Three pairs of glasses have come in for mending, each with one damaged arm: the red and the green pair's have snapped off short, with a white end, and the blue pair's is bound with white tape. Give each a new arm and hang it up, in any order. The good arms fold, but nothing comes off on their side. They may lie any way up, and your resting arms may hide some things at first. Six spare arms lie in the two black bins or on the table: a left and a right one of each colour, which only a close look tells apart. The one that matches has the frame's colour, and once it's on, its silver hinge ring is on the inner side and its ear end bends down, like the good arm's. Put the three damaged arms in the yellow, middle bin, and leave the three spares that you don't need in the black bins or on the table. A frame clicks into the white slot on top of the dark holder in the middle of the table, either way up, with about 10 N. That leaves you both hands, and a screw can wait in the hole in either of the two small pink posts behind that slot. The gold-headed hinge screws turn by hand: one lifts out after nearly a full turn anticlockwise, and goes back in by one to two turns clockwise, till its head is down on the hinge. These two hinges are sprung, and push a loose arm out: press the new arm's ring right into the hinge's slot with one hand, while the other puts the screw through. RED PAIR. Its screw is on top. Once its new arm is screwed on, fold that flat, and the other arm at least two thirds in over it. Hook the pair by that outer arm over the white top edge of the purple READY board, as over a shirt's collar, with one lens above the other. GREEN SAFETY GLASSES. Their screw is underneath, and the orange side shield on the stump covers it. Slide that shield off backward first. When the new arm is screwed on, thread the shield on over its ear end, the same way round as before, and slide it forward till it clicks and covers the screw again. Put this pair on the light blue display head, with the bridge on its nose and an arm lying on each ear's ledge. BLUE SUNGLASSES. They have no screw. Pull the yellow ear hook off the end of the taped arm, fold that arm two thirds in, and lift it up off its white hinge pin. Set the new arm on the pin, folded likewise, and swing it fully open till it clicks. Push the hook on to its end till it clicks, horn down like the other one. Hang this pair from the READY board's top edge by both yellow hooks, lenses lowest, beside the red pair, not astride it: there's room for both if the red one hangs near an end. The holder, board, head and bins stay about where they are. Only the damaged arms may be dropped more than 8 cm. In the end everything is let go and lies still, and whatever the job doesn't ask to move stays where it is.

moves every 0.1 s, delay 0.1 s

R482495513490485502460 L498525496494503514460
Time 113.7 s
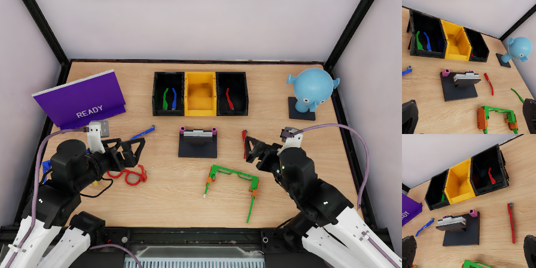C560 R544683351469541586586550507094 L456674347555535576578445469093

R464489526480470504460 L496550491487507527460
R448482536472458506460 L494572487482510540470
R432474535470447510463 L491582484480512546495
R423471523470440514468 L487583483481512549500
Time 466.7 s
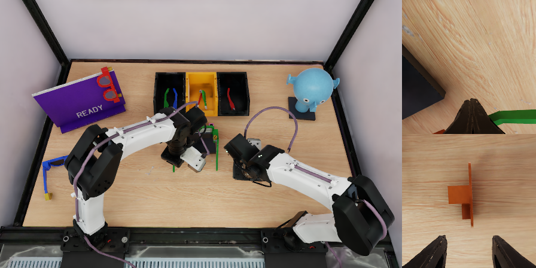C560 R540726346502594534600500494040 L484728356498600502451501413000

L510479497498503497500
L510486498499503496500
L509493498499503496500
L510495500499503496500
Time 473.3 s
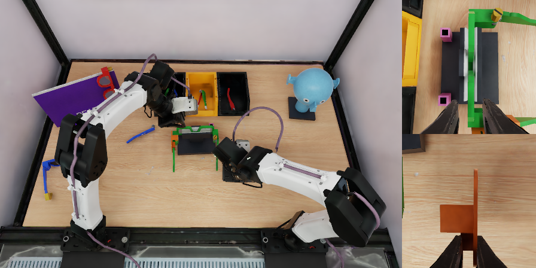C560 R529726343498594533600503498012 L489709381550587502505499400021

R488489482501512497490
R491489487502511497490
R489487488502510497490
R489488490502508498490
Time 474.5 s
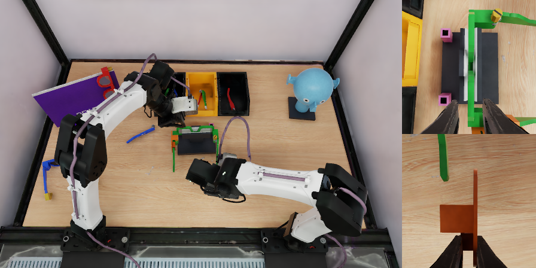C560 R518723331503595532599502485012 L489709381550586502505499400021

R501491502503502497490
R501492502503502497490
R501492502503501498490
R501492502503501498490
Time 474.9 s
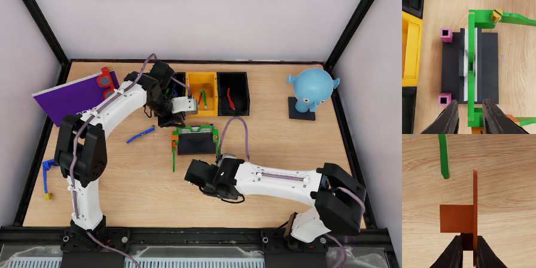C560 R518723331504595531599502484012 L489709381550586502505499400021

R501493502503501498490
R502495501
R502498501
hold
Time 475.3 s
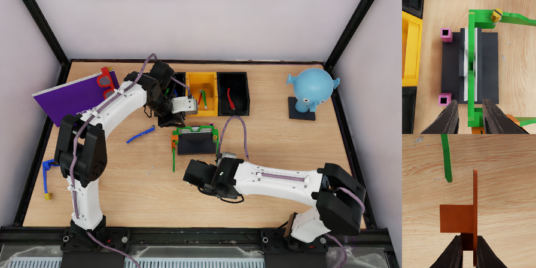C560 R518721332505594534599501484012 L489709381550587502505499400021

hold
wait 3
R497500505498500502490 L500507501
R494500509497501503490 L500514501501501500500
R492501514496501504490 L501518501
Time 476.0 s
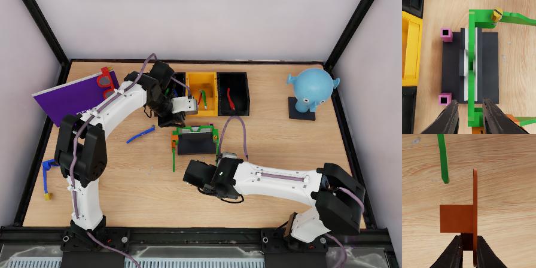C560 R518721332506594534599500483012 L489709382550587502505500400021

R490502515495501504490 L503523500
R490503514494500505490 L505523500
R487502514493499506490 L507523501
R488501509495499506490 L507521500
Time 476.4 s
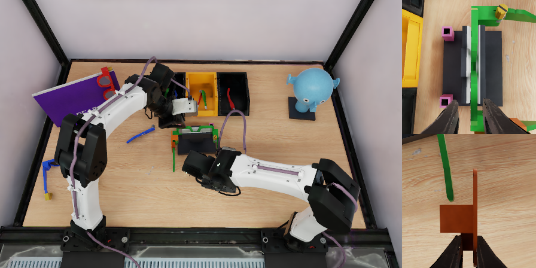C560 R517721336507595531598499480012 L489711382551586504505501400021

R490501505496498505490 L505521498
R492501501497498504490 L503520497497501501500
R493501500497498504490 L501520496496500501500
R493501500498498504490 L501520496496500502500
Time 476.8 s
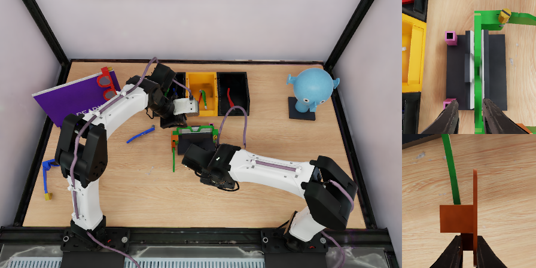C560 R516722338506596529598500480012 L490712383551586506505504400021

R493501500498498504490 L501521496496500502500
R494500501499499503490 L501519496496500502484
R496500501 L501515497497500501484
R498500501 L501507498498500500490
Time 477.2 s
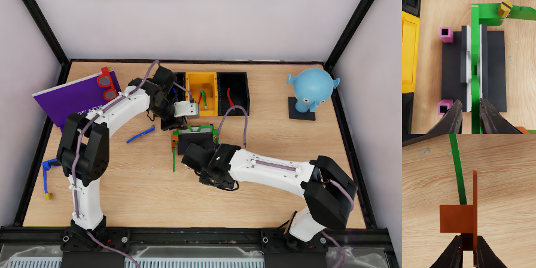C560 R515722338503596528598502481012 L490715382551586503504501400011

L500503501
L500503501
L500503501
L500503501
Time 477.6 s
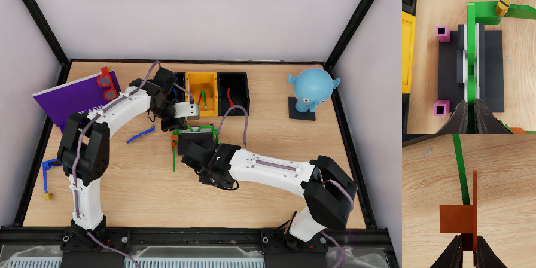C560 R515722338502596527598503481012 L491716382550586502504500400007

L500503501
L498508499499499502500
L496512498498499503500
L494516496497499504500
L492519494495499506500
L489523492494499507500
L488527490493499508500
L488527489493499508500
L487530488492499509500
L485533487491499510500
L484535486490498511500
L483537485490498512500
L481539484489498512500
L480542482488498513500
L480542482488498514500
L480542482488498514500
L480542482488498514500
L480542482488498514500
L480542482488498514500
L480542482488498514500
L480542482488498514500
L480542482488498514500
L480542482488498514500
R500499501 L480542482488498514500
R500499502 L480542482488498514500
R500499503 L480542482488498514500
R501499504499501499490 L480542482488498514500
R501499503 L480542482488498514500
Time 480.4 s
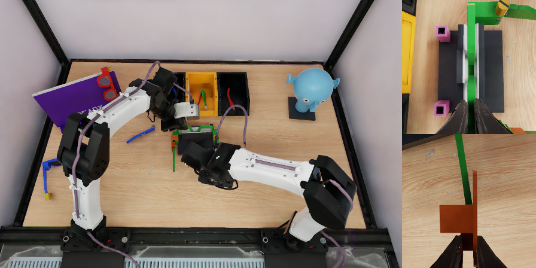C560 R514721339502596528598504481012 L491716382551586503504500400007

R501500502 L480542482488498514500
R501500501 L480542482488498514500
R502501502 L480542482488498514500
R501501503 L480542482488498514500
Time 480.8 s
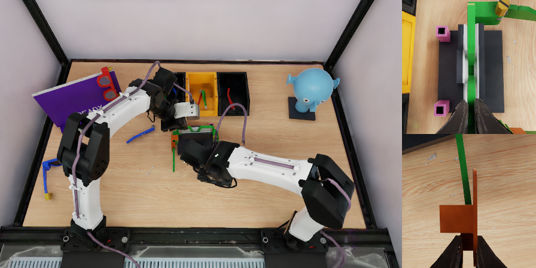C560 R513721340502596528598504480012 L491716382551586503504500400007

R500501504499501499490 L480542482488498514500
R500500504 L480542482488498514500
R499500504 L480542482488498514500
R501500505 L480542482488498514500
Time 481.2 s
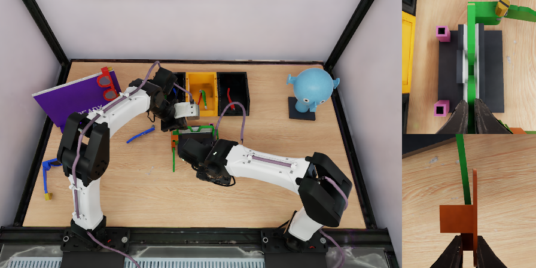C560 R513721341502596528598504479012 L491716381551586502504500400007

R502500505500498500490 L480542482488498514500
R502501506500496499490 L480542482488498514500
R502501507499495500490 L480542482488498514500
R501501505499495499490 L480542482488498514500
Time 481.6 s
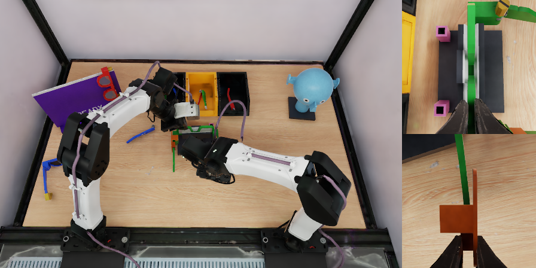C560 R513721343503596528598503479012 L491716381551586502504500400007

R500501503499496500490 L480542482488498514500
R498501501499497501490 L480542482488498514500
R498500500 L480542482488498514500
R498500500 L480542482488498514500
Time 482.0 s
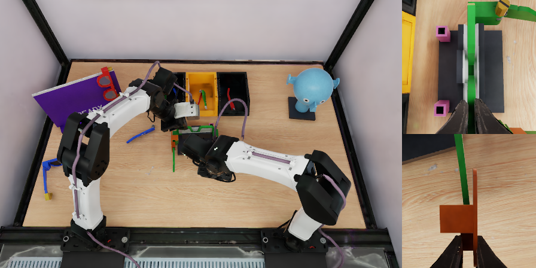C560 R514721344504596528598502481012 L491716381551586502504500400007

R497500500 L480542482488498514500
R497500499 L480542482488498514500
R497500499 L480542482488498514500
R497500499 L480542482488498514500
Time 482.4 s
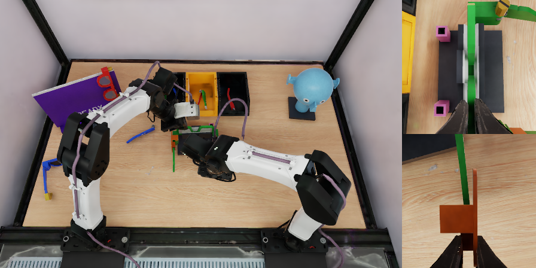C560 R514721344503596527598502482012 L491716381551586502504500400007

R498500499 L480542482488498514500
L480542482488498514500
L480542482488498514500
L480542482488498514500
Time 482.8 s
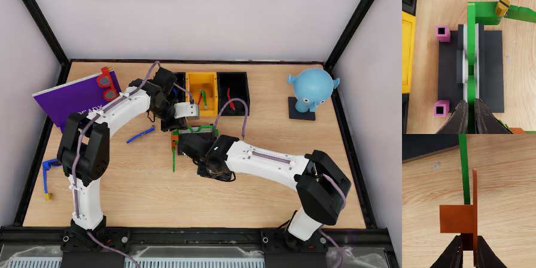C560 R513721344502596527598503483012 L491716381551586502504500400007

L480542482488498514500
L480542483488498514500
R502502504501498499490 L480542482488498514500
R502503509501496499490 L479542482488498514500
R503505513501495499490 L479542482488498514500
R504506514501495499490 L479542482488498514500
R506507515500492498490 L479542482488498514500
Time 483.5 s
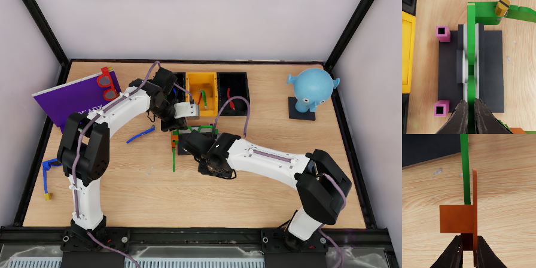C560 R514721347501596528599504485012 L491716381551586502504500400007

R508508517500490498490 L479542482488498514500
R511505517501485498490 L479542482488498514500
R513501518503482499490 L479542482488498514500
R508499518504484499490 L479542482488498514500
